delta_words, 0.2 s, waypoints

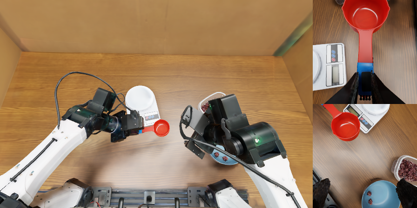R 137 554 182, -27 89 36, 54 -16 82, 94. L -73 636 213, 63 78 6, 10 -1 -100, 19. Camera 799, 1 89 46, 100 -1 0

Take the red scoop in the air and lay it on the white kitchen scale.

R left 59 up 6 away 6 tipnear 2 cw 8 tipleft 11 open 1 L right 0 tipaway 0 close 3
